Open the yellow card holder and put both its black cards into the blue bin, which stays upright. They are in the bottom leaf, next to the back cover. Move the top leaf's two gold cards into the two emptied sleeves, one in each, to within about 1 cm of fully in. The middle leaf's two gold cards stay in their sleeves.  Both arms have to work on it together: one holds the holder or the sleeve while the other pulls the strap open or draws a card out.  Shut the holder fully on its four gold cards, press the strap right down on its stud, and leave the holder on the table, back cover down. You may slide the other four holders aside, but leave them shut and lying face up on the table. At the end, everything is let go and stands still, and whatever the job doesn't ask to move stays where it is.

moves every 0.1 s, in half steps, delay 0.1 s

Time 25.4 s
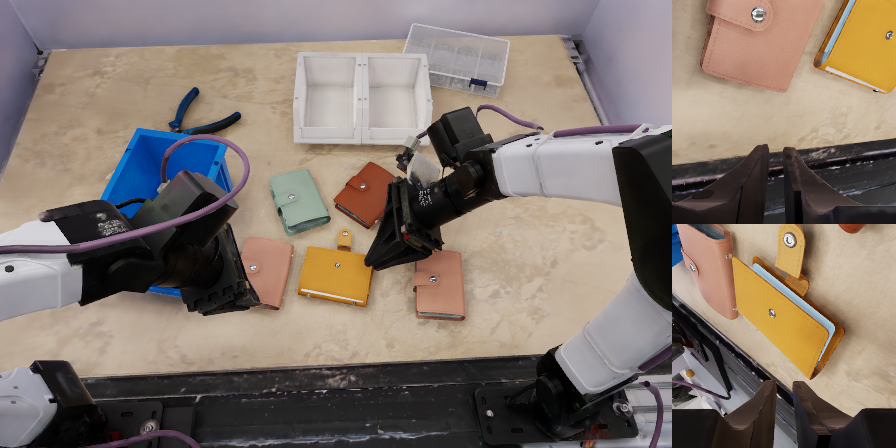C558 R513662334430571494571570504013 L470655313530587540587458525006

R501466489513404505514 L454496490535450462500
R501464485509402505509 L471500508519464481500
R505466482508404502514 L483510520504476497500
R509466487509404500509 L485520517499484506500
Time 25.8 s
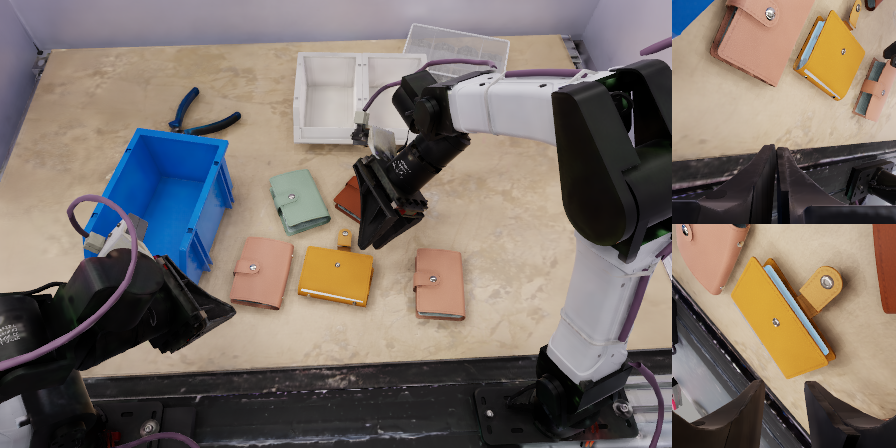C558 R512660339439575473563566541029 L465652309539569561568434531000

R514468487508406497514 L488518510500490504500
R515470488509406496509 L488516510502492505500
R514478485505416494511 L492514507500496504500
R515486483503424495506 L497508505
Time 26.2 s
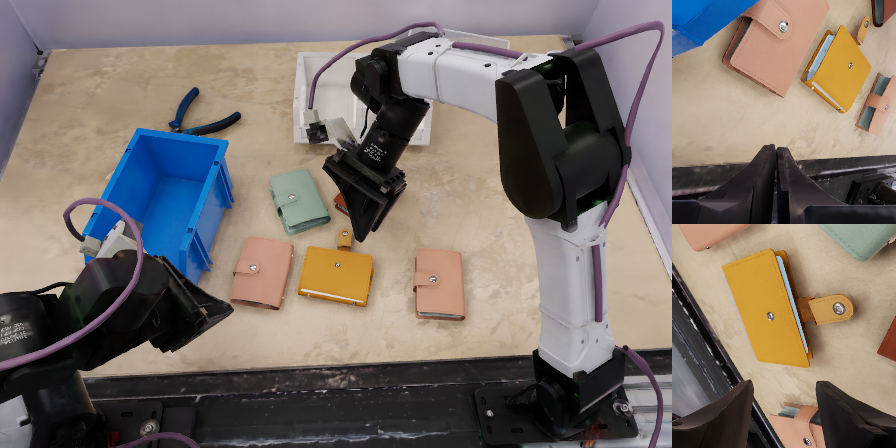C558 R511660343459581458539558571044 L464654310535570563568435535000

R511510474497448496500 L500502504
R504534471492470498500
R503524472490488502500 L503498499
R501512476490496502500 L503496499
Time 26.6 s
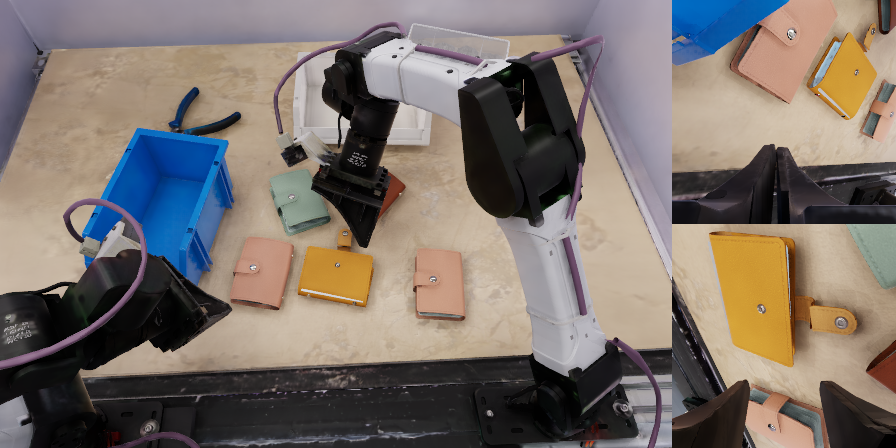C558 R511663343474583451521554581049 L463655311533570563568436536000

R500498482491500504500 L503498499
R497492485493500505500
R497490483493500505500
R497490483491500504500
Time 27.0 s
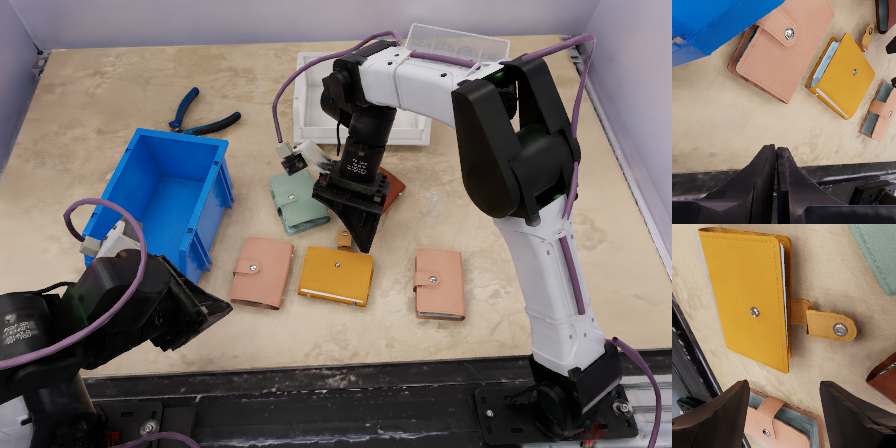C558 R512666342476584451520554582049 L464654311534570563568435535000

R497488483493502505500
R494486486493502505500
R496486487493502505500
R495486493495502504500
